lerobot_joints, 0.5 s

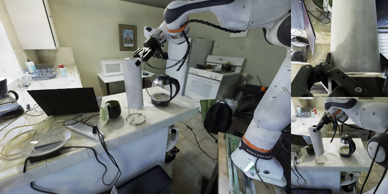R joints -22 -3 23 -104 52 122 -79, 647 160 673, 40 67 -62, -86 51 -1, 81. Camera 269 674 771, 46 -79 -42, -86 -51 1
{"j1.pos": -21.5, "j2.pos": -2.9, "j3.pos": 22.8, "j4.pos": -104.4, "j5.pos": 52.3, "j6.pos": 122.1, "j7.pos": -79.2, "grip.pos": 92}

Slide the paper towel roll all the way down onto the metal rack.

{"j1.pos": -20.5, "j2.pos": -2.5, "j3.pos": 23.2, "j4.pos": -111.3, "j5.pos": 55.9, "j6.pos": 127.7, "j7.pos": -85.6, "grip.pos": 46}
